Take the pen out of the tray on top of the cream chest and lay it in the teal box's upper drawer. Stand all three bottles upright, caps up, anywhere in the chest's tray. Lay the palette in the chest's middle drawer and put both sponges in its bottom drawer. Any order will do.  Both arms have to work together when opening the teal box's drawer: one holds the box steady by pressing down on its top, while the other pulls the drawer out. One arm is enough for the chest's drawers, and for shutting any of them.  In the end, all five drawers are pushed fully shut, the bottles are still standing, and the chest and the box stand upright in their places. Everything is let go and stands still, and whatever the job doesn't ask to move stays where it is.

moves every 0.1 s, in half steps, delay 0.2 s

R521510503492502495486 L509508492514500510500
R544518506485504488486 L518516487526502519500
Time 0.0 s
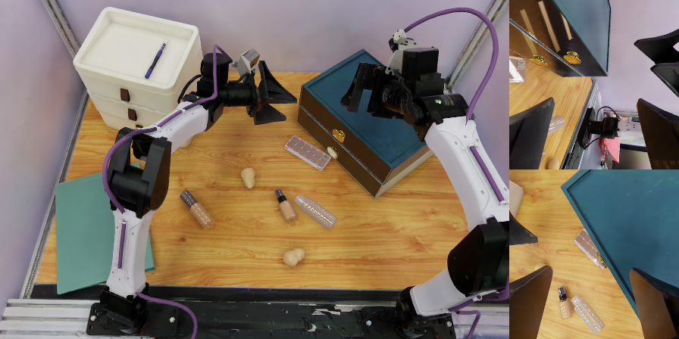C560 R556674397471558576594531512086 L518688405597518518521404481086

R563526510478506483476 L523522481538502528500
R578528513475508478485 L533518470546504533500
R581528509474506476475 L536508466554506535495
R580532504473504475484 L534496467557506535495
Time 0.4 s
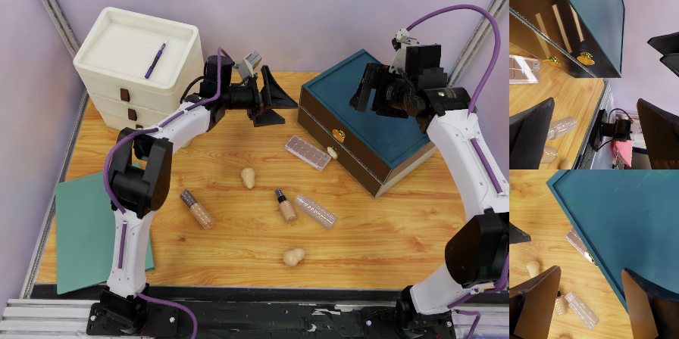C560 R561677399475565572595529507063 L519694405595525520529408475086

R581532502473504475475 L527488471561506533495
R583534498471504473485 L523488476561504533500
R583532498471506473475 L521494477559504534500
R583532498470506474484 L523496476559504534500
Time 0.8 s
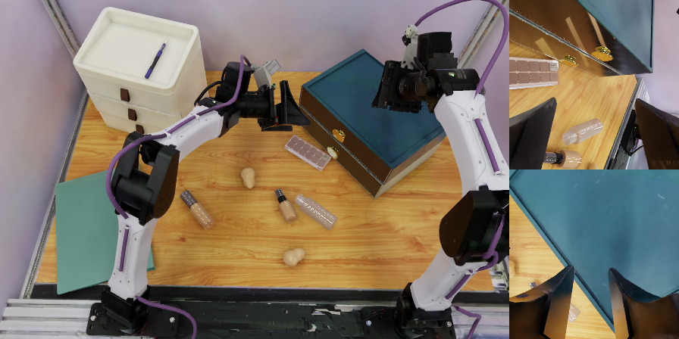C560 R572681401485575564598520500034 L525699400590536523543421456081

R583530498470506474476 L524496478560504536500
R581530494470504474486 L522492479559504534500
R561524488476502480493 L514480489548502524500
R537514484484500486500 L514478492547502523494
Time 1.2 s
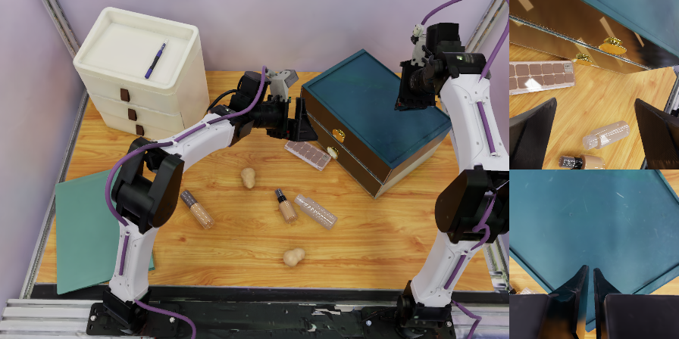C560 R584686404495584554599509494003 L530703395584545530553442439080

R518504484490498492500 L514480492549502526494
R510496489496498493500 L517480489552502527495
R510494494499498494500 L524476485551504525500
R510494496 L521470489548504520500
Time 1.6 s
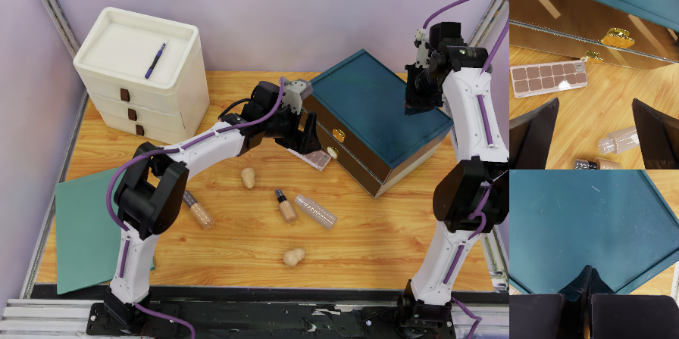C560 R589689402500588547600503493000 L532708392576552538560465428075

R508492497 L513460502538502512500
R506492499 L509456506535500507500
R503494501 L510452508534500505500
L515454502535502507500
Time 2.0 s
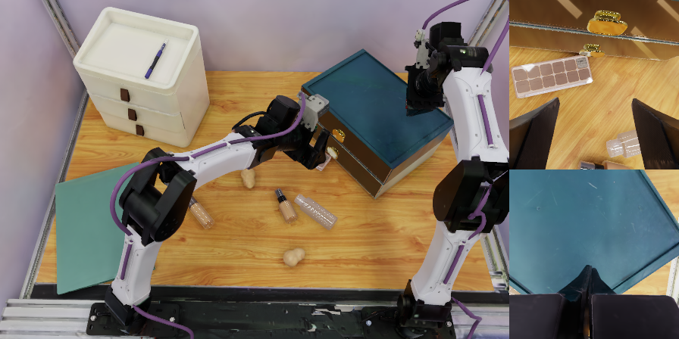C560 R589689402502588547600501494000 L535711389571556542561480423074

L521452496536504506500
L521450496535504504500
L517450501528504499500
L511444507523502495500
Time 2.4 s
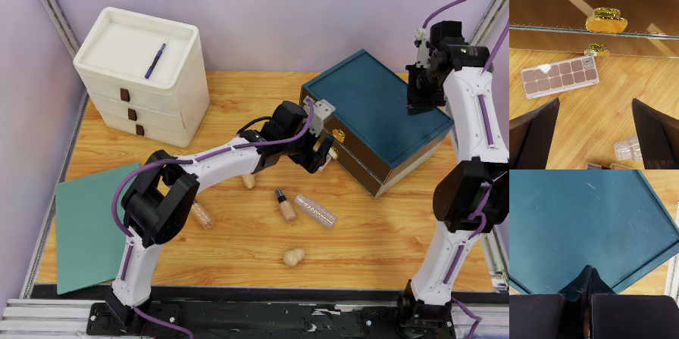C560 R590688402502588547600501494000 L535713389568557547561492421074

L509440511519502493500
L511442510518502491500
L511442507515502491500
L511442507515502491500
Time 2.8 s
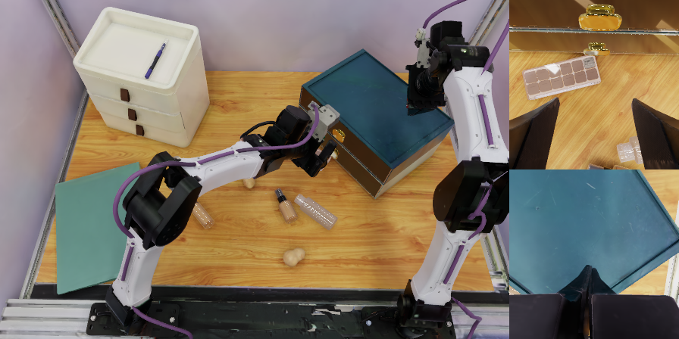C560 R590688402502588547600501494000 L536714388566557549561497421074

L510446505513502490500
L509458504509502492500
L507480500504502495500
L505500497
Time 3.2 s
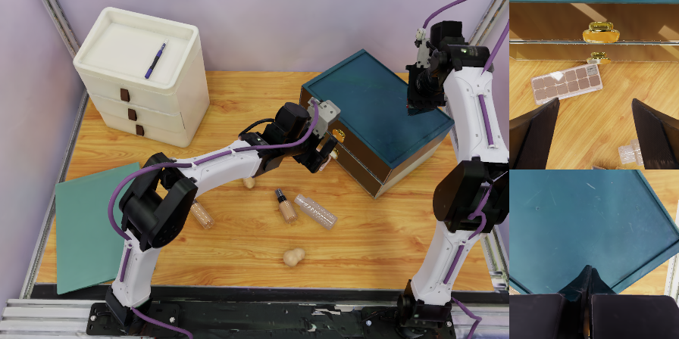C560 R590688402502588547600501494000 L536708389568552551560500420074

L502510496
L502512496
L502512499
L500512500
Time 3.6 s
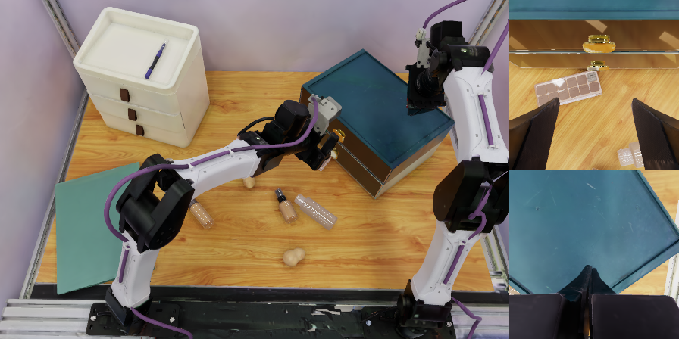C560 R590688402502588547600501494000 L537705389569550552560500420074

L500510500
L500510500
L500510500
L500510500
L500510500
R500522500500500500504 L519516512
R502542499 L537524526
R502552499 L554528537
R502546499 L558532537
R503518508509502499500 L550522530
R502504511512500500500 L541512524
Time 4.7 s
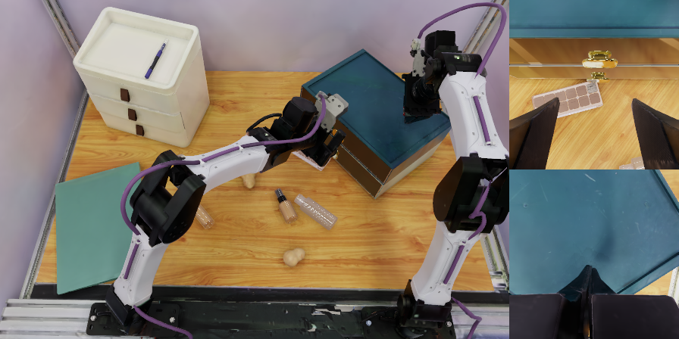C560 R590696401502590543600501494000 L543708394570550552560500420074

R500500507512500500500 L529502520
R499506503509500499500 L522500517
R500512500507500500500 L515504512
R500518500 L511508507
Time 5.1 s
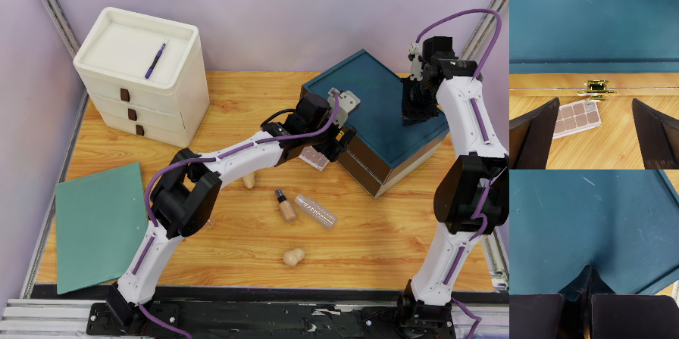C560 R590699402502589545600501494000 L549710398570550551559500419074

R500520500 L507510503
R500520500 L503508501
R500520500 L503504501
R499520498
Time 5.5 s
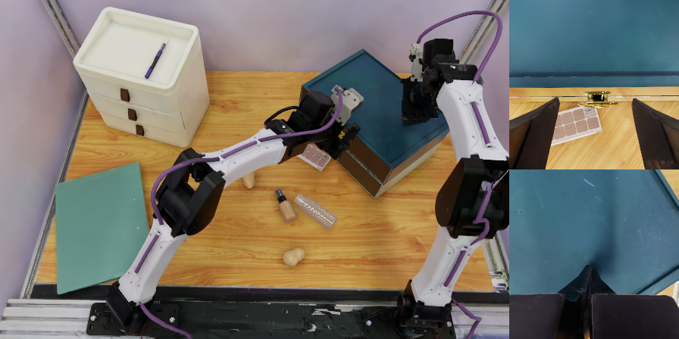C560 R590698402502588548600501494000 L551710400570550551559500419074

R500520496 L503502501500496500494
R500518496 L501500502500496500494
R500518496 L501502502500498500488
R500518496494500501500 L499502503500498500488
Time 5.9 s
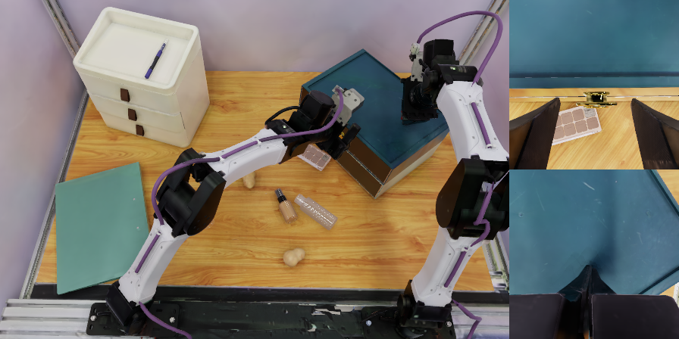C560 R590698403503587549600501494000 L551710399570551551559500419071

R500518496494500501500 L498502504500498500488
R500518496494500501500 L498500501500498500488
R500518496494500501500 L498498501502500499488
R500518496493500500500 L498498501500500500488
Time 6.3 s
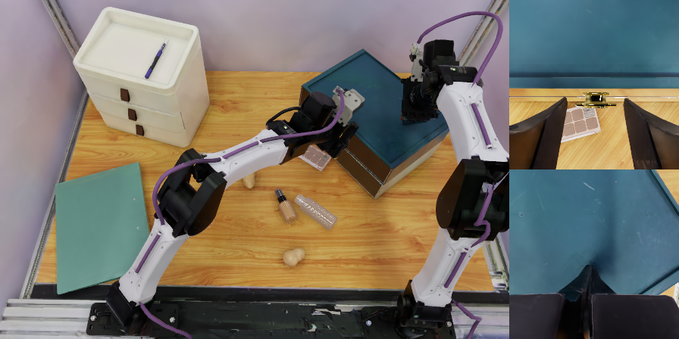C560 R590698403503587550600501494000 L551711400569551551560500420055

R500518496493500500500 L500498500500500500488
R501518494493500500500 L500498500500500500488
R500518496494500501500 L500498500500500500488
R500518496494500501500 L498498501502500499488
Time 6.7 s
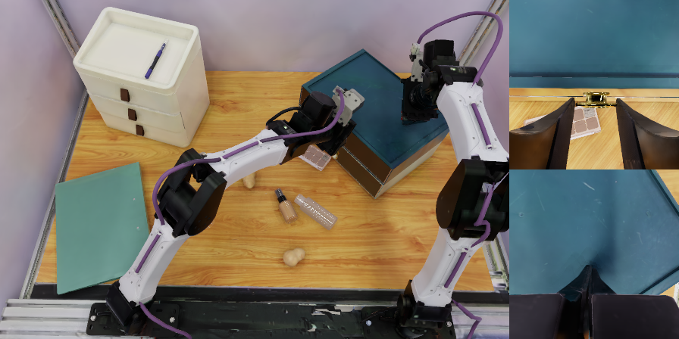C560 R590698403502587550600501494000 L552711399569551551560500420039

R500518496494500501500 L498498501502500499494
R500518496493500500500 L498498501500500500494
R501518494493500500500 L477498486500500500494
R500518496493500500500 L458500470500500500504
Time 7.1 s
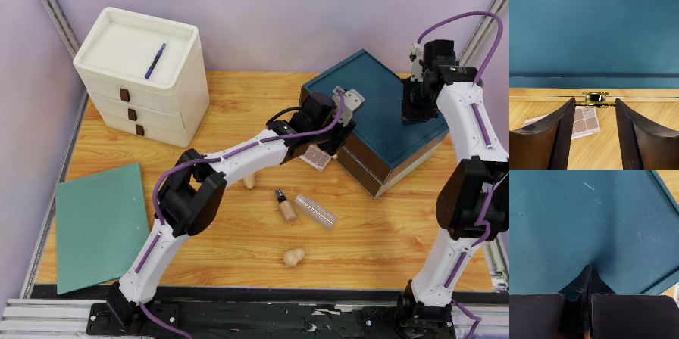C560 R590698403502587550600501494000 L552711399569551551560500420039

R500518496494500501500 L436500453
R500518496494500501500 L420502444
R500518496494500501500 L419502442
R500518496493500500500 L419500442
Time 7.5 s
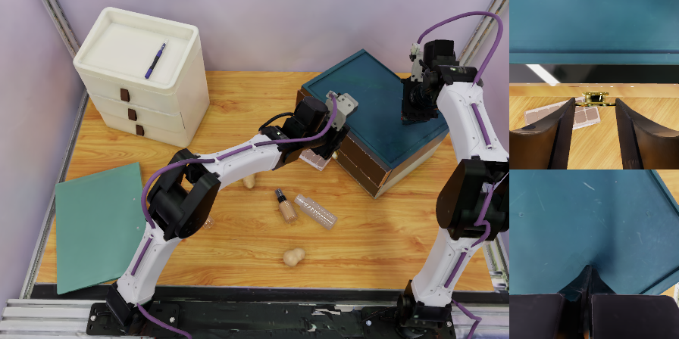C560 R590698403502587550600501494000 L547711396570550552560500420039

R500518496493500500500 L420500444
R501518494493502500500 L420500444
R500518496494500501500 L442500460
R500518496494500501500 L448500462
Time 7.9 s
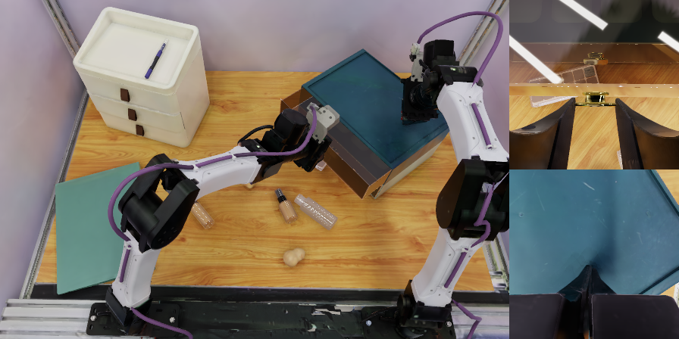C560 R590698403502587550600501494000 L535711387569550552560500420039

R500518496494500501500 L453500466
R500518496494500501500 L448500462
R500518496493500500500 L458500467
R500518496493500500500 L466500472
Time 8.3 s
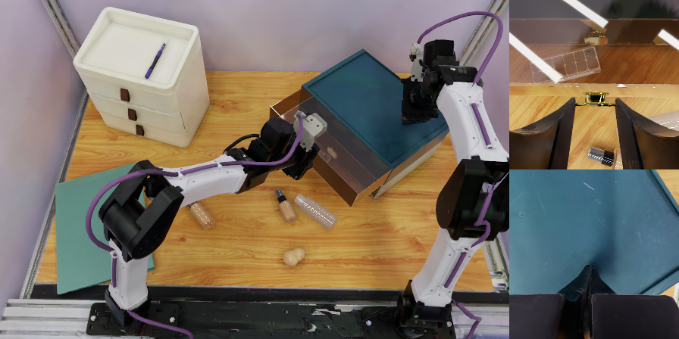C560 R590698403502587550600501494000 L529711382569550552560500420039

R501518494493500500500 L471500476
R500518496494500501500 L468500475
R500518496494500501500 L469500477
R500518496494500501500 L472500477
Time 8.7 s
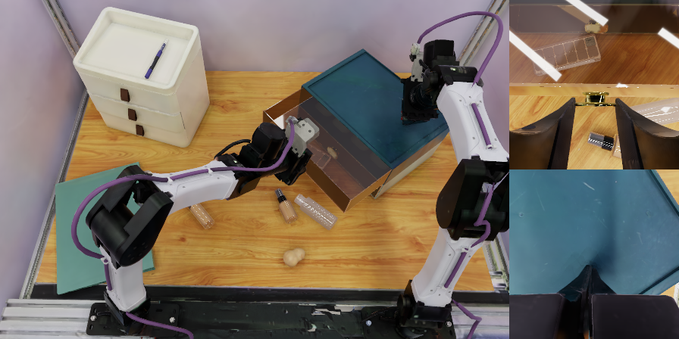C560 R590698403502587550600501494000 L524711379569550552560500420039

R500518496493500500500 L474500476
R500518496493500500500 L474500476
R500518496493500500500 L476500480
R500518496494500501500 L481498484
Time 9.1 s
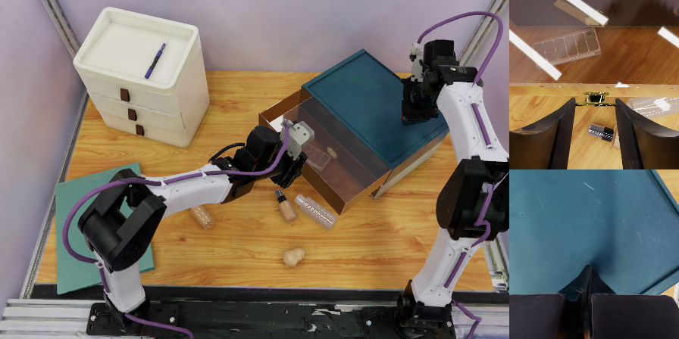C560 R590698403502587550600501494000 L522711377569550552560500420039

R500518496494500501500 L484500486
R500518496494500501500 L487500487
R500518496493500500500 L487498487
R501518494493500500500 L488500489
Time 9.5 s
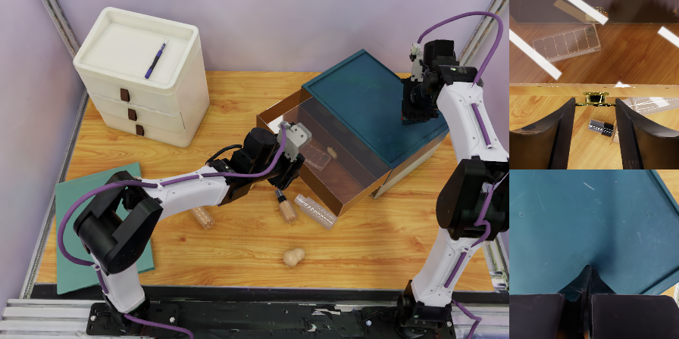C560 R590698403502587550600501494000 L521711376569550552560500420039

R500518496493500500500 L488500489
R500518496493500500500 L491500489
R500518496494500501500 L496500493
R500518496494500501500 L500500496
R500518496494500501500
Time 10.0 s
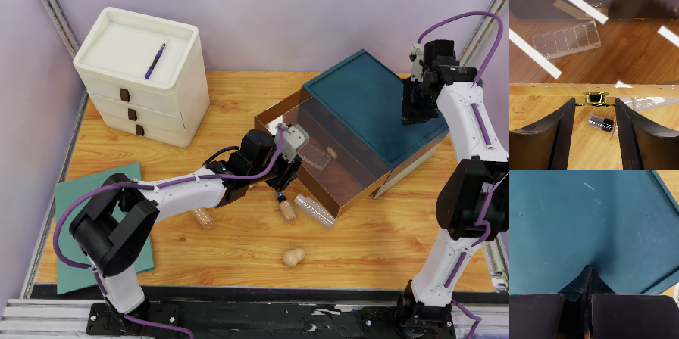C560 R590698403502587550600501494000 L519711375569551552560500420039

R500518496493500500500
R500518496493500500500
R500518496493500500500
R500518496493500500500
R500518496494500501500 L501498497500502500523
R500518496494500501500 L501498497500502500523
R500518496494500501500 L501500497501502502519
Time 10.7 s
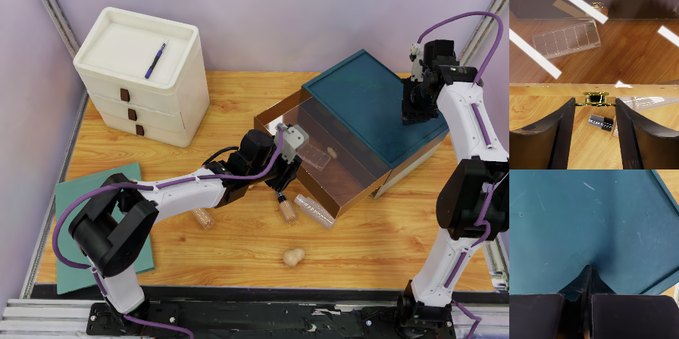C560 R590698403502587550600501494000 L519711375569551552560500420041

R500518496493500500500 L498500504
R500518496493500500500 L495500508
R500518496493500500500 L495500508
R500518496494500501500 L497500507
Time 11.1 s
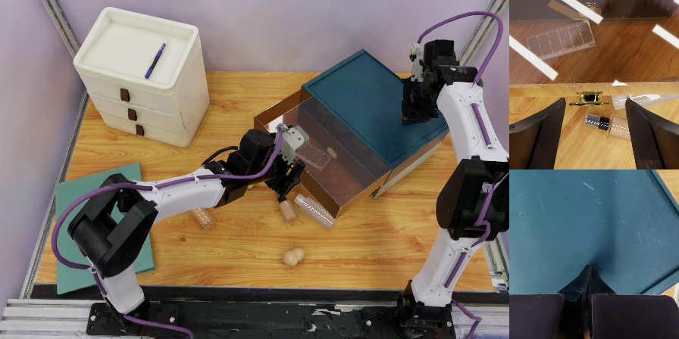C560 R590698403502587550600501494000 L520710373571551549558499418061

R499494494494500501500 L475490494503492501500
R499470494494500501500 L456482478501490502500
R502444487493500500500 L433472471500480500496
R505420481 L425460474500470500500
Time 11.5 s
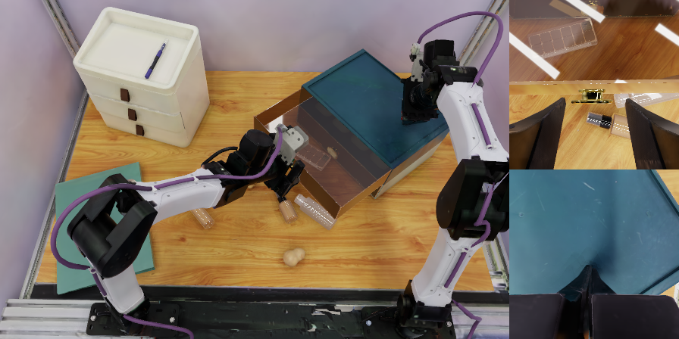C560 R590698403502587549600501494000 L518711373570551550559500419061

R509404461 L422460487499462498494
R513402445 L417468495496458500495
R517418426 L414474509492462503495
R519414413 L413476519490468504500
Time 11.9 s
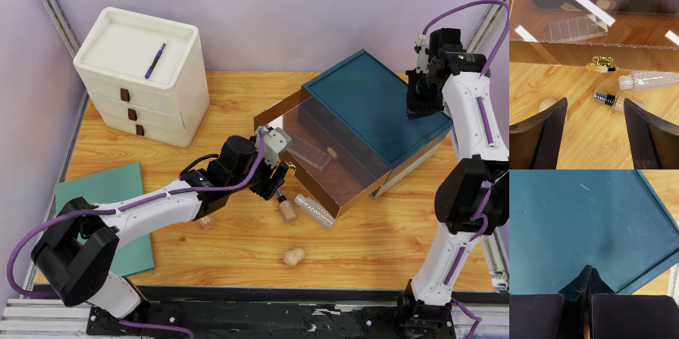C560 R592692402503589546600501492000 L508702368565548559567502426056

R518406411509496499500 L412476529489474505500
R516412408509494499500 L418470532490480506500
R515424411507494500500 L430460532490486504500
R513436414504494500500 L438444533496492500500
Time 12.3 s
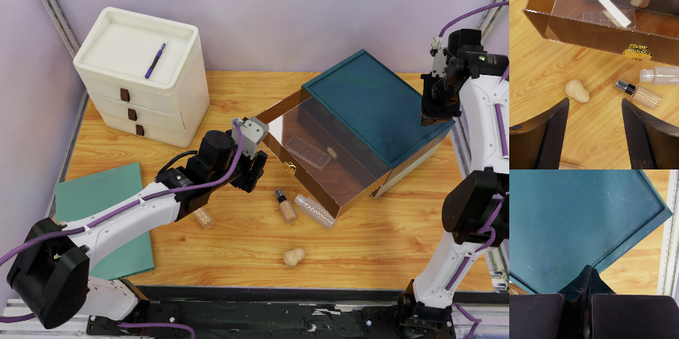C560 R596686392504590544600501490000 L494697371554551567577502437053

R505452436503494501500 L443438533497498499500
R495462458504492500500 L443440533498500501500
R488468477504492500500 L446442534
R488472484504492500500 L447444533497504502500
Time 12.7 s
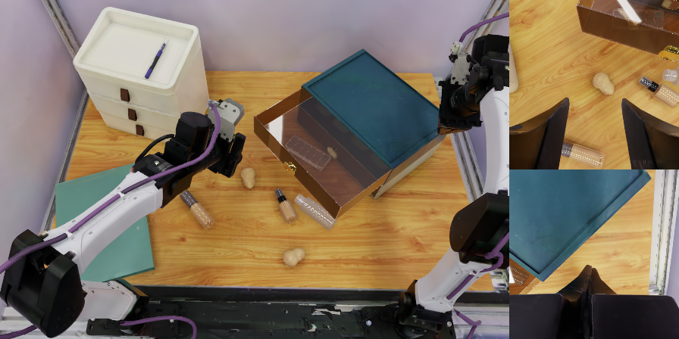C560 R600680382504589545599501489000 L482690377547553571583501444053

R490470487504494500500 L448444534496506500500
R490468487504494500500 L449444536496508500500
R491468489506494499500 L450452538494508501500
R491468494509496499500 L453464538493508500500
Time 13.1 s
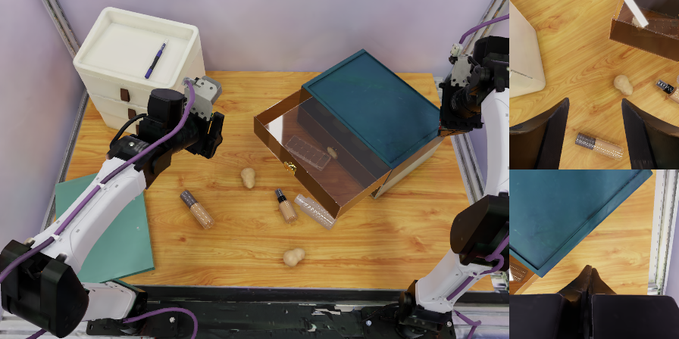C560 R600680380503590544600501491000 L471680383545552572584502446053

R494474499509498499500 L453472538491508501500
R498486501 L453470541493506500500
R500498504 L454468547494506499500
R501508506 L454468552495504496500
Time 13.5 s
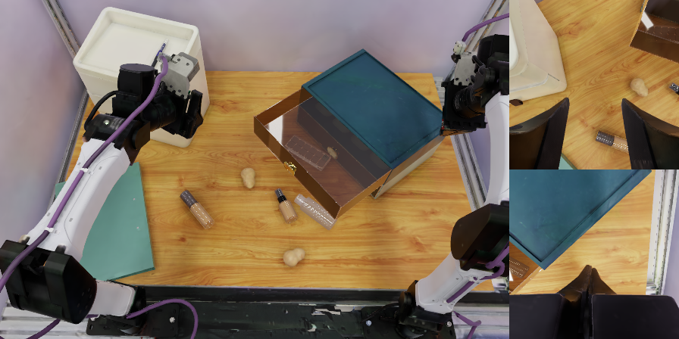C560 R599675379503588548600501493000 L460671390544553573585503447053

R500508504 L455474556495502496495
R500508504 L454478559495500496495
R500508504 L456484565495498496495
R500508504 L458486569497496495500
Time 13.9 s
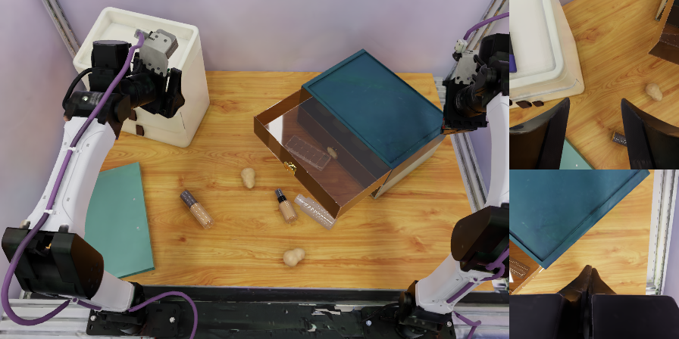C560 R599675379503588548600501493000 L451666397542552574586503449050

R500508504 L459492575497494495500
R500508504 L460498576497490495500
R502506503 L462504583500488496495
L464512586500484496495
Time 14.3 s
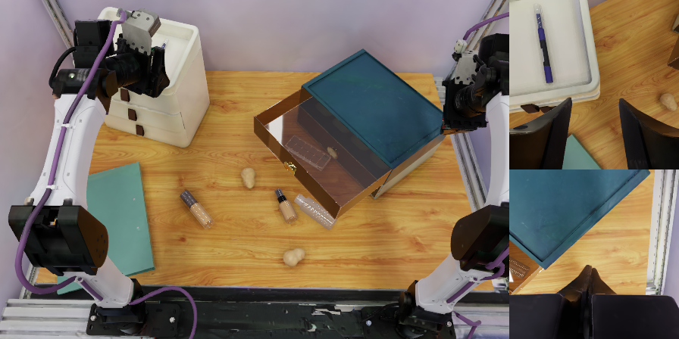C560 R599676379503588547600501493000 L443662407538552576589502454047

L476512564498488497500
L479514565500484496500
L480512562501482494500
L479510565501482494500
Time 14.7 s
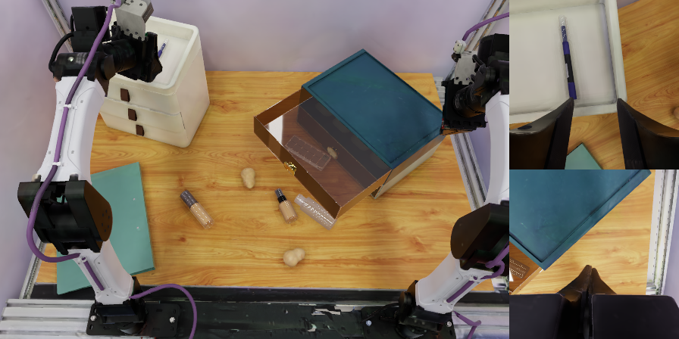C560 R599676379503588547600501493000 L439664417534552578591502458043

L481506557504484495500
L484508554504486495495
L486506549504486495495
L487502551504486495500
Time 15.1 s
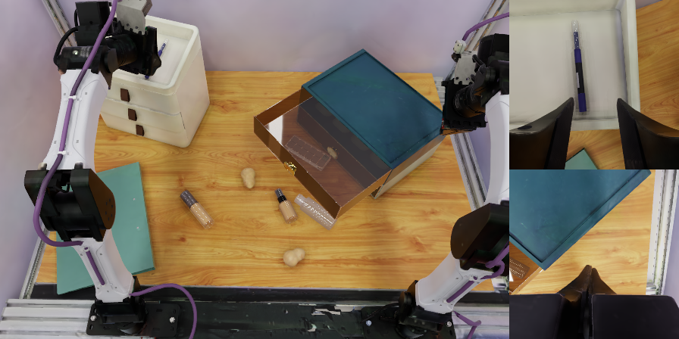C560 R599676379503588547600501493000 L437666423530553579593501464042

L488504550505488497500
L490506544505488497500
L492506540505490497500
L493504542507490496500
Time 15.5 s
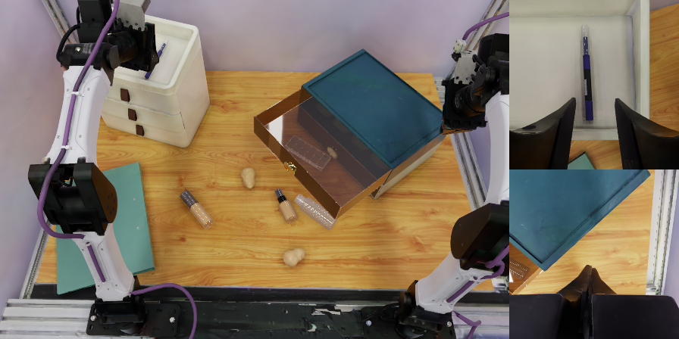C560 R599676379503588548600501493000 L435667427526553581595501468039

L494504544507492496500
L495502538506492494500
L498498534506494494500
L499496529507496496500
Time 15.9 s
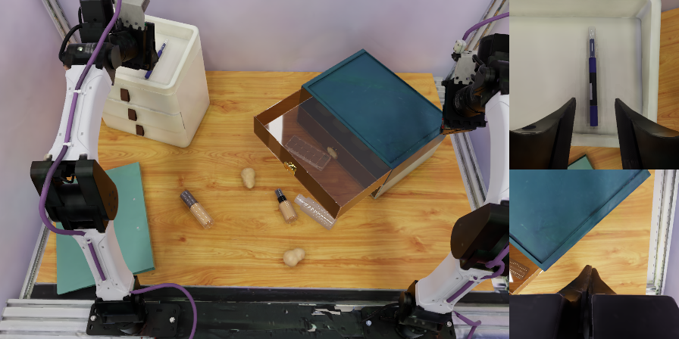C560 R599676379503588547600501493000 L434668429524553581596501471039

L500494526507496496500
L500496526505496497500
L500496526505496497500
L499498522
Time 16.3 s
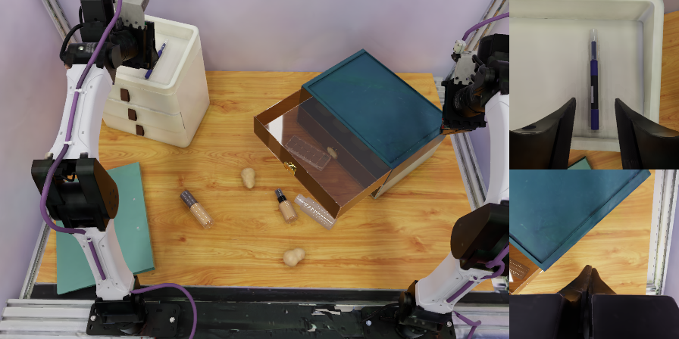C560 R599676379503588547600501493000 L434668430523553582596501472039

L500502514
L499500506
L501498502
hold
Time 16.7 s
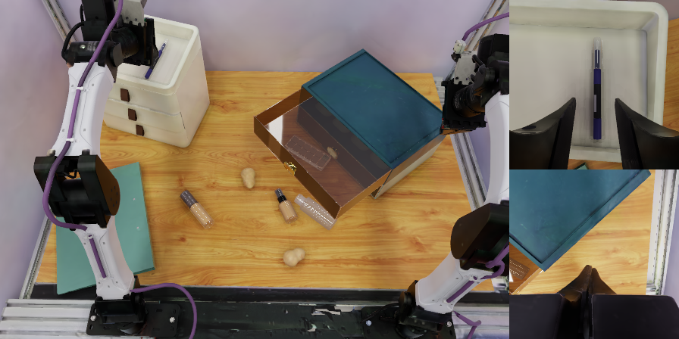C560 R599676379503588547600501493000 L434668433522551583596500474039

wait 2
L504518514
L507536526
L508550532
L509558530
L513554520
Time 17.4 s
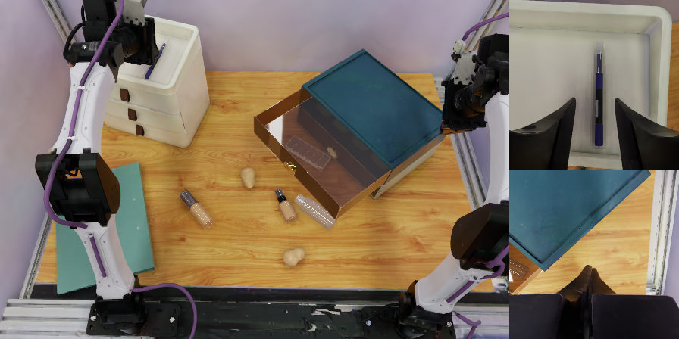C560 R599676379503588547600501493000 L433670435522550584597500474039

L514550510
L515542505
L514534500
L515528498
